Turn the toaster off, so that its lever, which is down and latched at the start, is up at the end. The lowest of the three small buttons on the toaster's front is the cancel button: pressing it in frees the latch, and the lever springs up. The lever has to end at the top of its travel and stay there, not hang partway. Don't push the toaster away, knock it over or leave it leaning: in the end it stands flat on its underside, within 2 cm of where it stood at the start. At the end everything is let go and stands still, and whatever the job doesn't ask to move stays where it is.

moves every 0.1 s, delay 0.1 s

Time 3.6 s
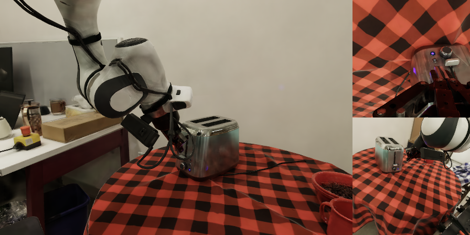C514 R503571397531586539440486579000e442436317

R503560522
R506560525499499498500
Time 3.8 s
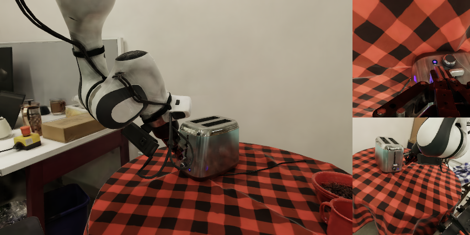C514 R503579398532587538441487579000e446441323

R510549524501500498500
R513537524502500497500
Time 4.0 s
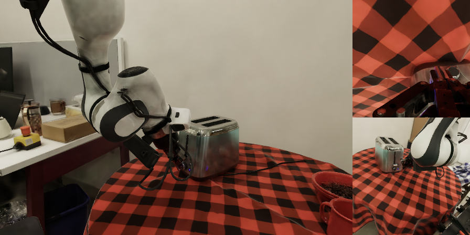C514 R503587401532587538441488580000e450447329

R514523523504500497500
R514512521504499497500
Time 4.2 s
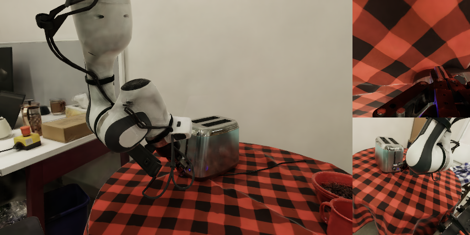C514 R505592403534586538441488580000e452451333

R513505518504499498500
R512501515504499498500
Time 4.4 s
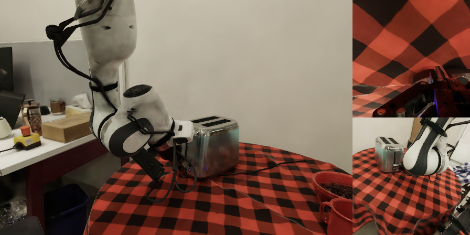C514 R507595406536585539441488580000e454455336

R510498513503499499500
R507497511503499499500
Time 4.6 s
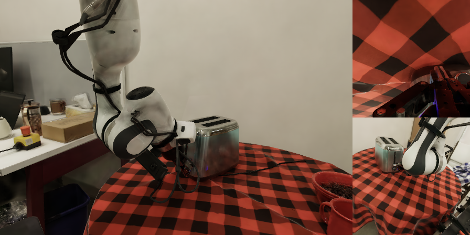C514 R510595407536584540441487580000e455457336

R504497509
R503497508
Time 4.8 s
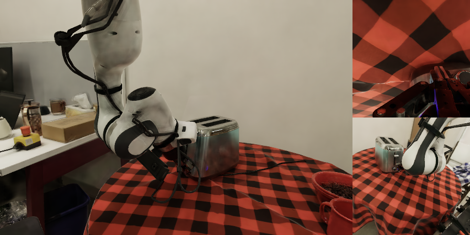C514 R510595408537584541441487580000e456457336

R503497508
R503497508
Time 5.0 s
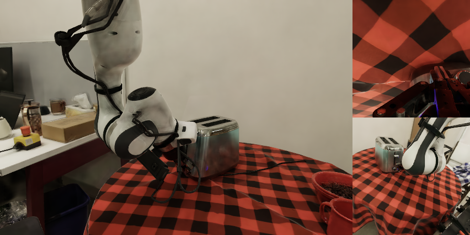C514 R510595408536584541441487580000e456457336

R503497508
R503497508
R503497508
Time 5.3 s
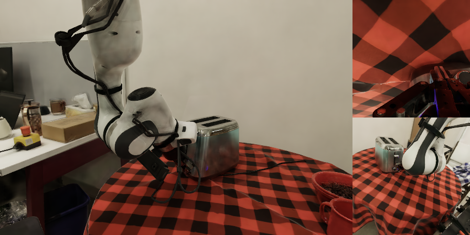C514 R510595408536584541441486580000e456457336

R504497508
R504497508
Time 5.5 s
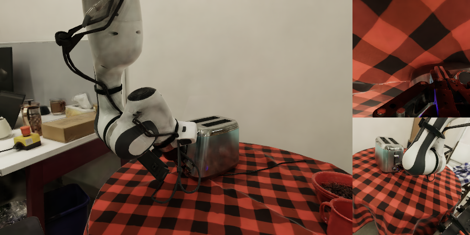C514 R510595408536584541441486580000e456457336

R504497508
R504497508
R504497508
R504497508
R495494501
R486491493501499500500
R478477484
R471463474500499502500
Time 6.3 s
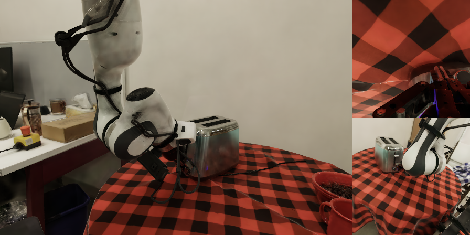C514 R509595408537583542441486580000e456457336

R471446469499499503540
R473433466499499503540
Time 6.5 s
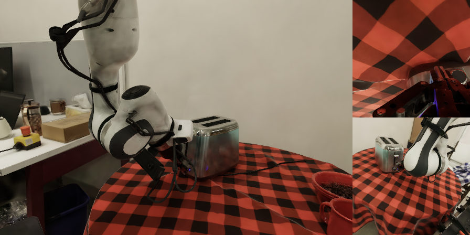C514 R507592407537582543441485579001e455454334

R478433467498499504540
R480438469497499504540
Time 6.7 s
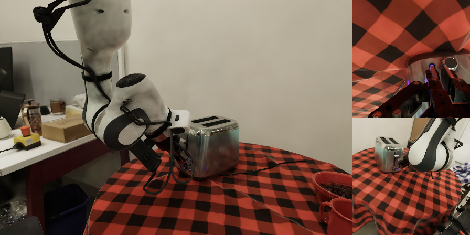C514 R505583405537582544441484579017e451448329

R483452473497499504540
R485464476497498503540
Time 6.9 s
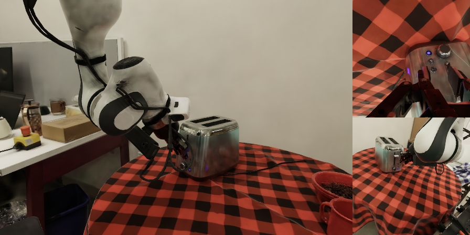C514 R504574403536582544442483579037e447441323

R486479480496498503540
R487490482496498502536
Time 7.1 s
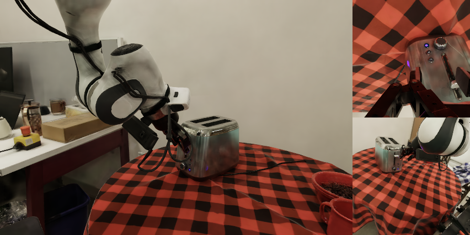C514 R504569402536582544442482579057e444438318

R488496485496498502527
R488499487497498501517
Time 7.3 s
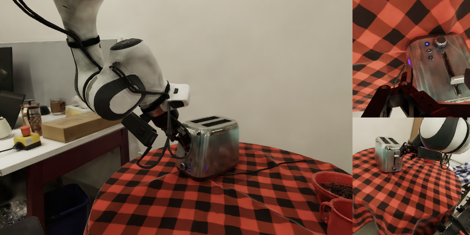C514 R503567401535583544442482580076e443436317

R490499487497498501507
R490499488497498501500
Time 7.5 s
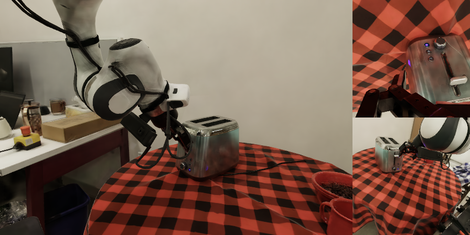C514 R503568400535583544442483580089e442436317

R492497490497498501500
R494496493
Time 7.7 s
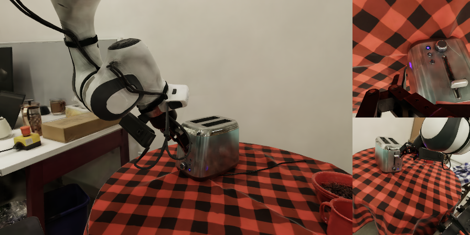C514 R502568399534584543441484579089e442436316

R496496496
R499498498
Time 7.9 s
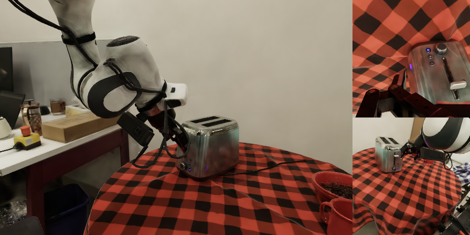C514 R501567398534584542441484579089e440435315

hold
R502502501
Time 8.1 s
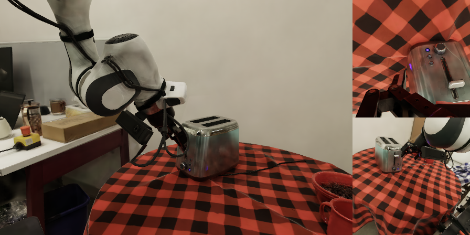C514 R500566397533584542440484579089e440434314

R502503502
R501502502
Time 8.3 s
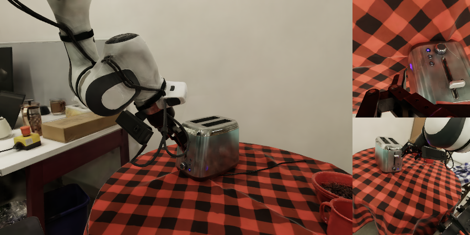C514 R500567397533584542440484579089e440434314

R501502502
R501502502
R501502502
R501502502
R501502502
R501502502
R502502502
R502501503
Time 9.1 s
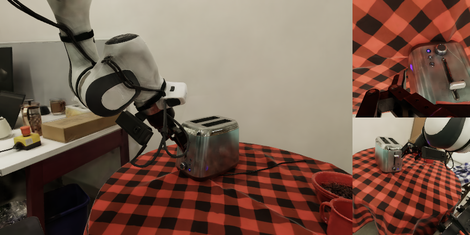C514 R500567397533585542441484579089e440434314

R502500503
R502499502
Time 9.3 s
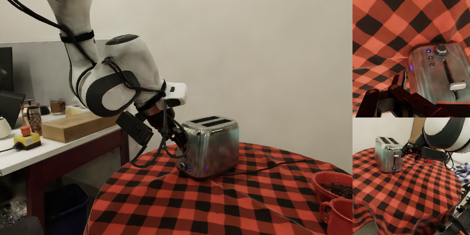C514 R500567397533585542441484579089e440434314

R501499501
hold
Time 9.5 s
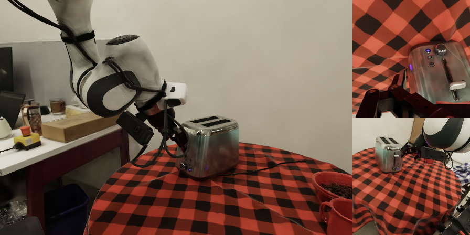C514 R501567397533585542441484579089e440434315

hold
hold
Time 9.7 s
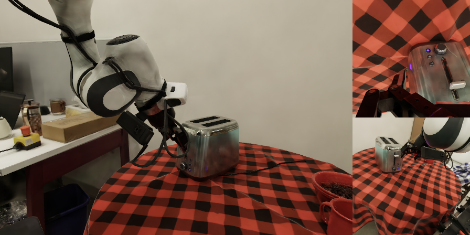C514 R501567397533585542441484579089e440434315

hold
hold
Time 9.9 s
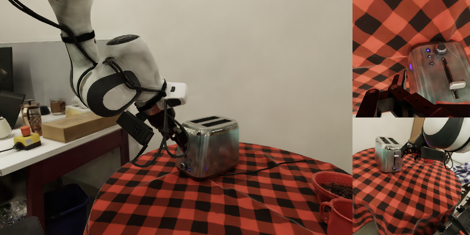C514 R501567397533585542441484579089e440434315

done
